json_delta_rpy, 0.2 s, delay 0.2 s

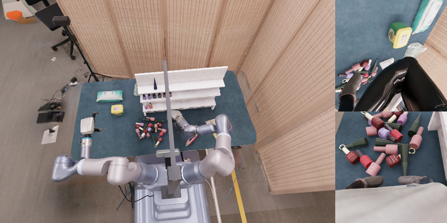R 407 -5 64, -18 69 -70, 98 12 -13, 25, tips -11 93 115, -30 117 140, -36 77 107, -45 70 82, -59 66 69. L 357 453 216, 57 -45 -69, 81 22 54, 98, tips 2 68 139, 12 151 147, 21 79 91, 37 76 80, 50 77 62. Camera -143 14 1289, 46 -1 -89, -4 -100 0

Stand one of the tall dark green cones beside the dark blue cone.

{"right": {"position": {"x": 11.4, "y": 23.2, "z": -3.1}, "rotation": {"roll": -0.1, "pitch": 0.0, "yaw": -0.2}, "grip": 0.25}}
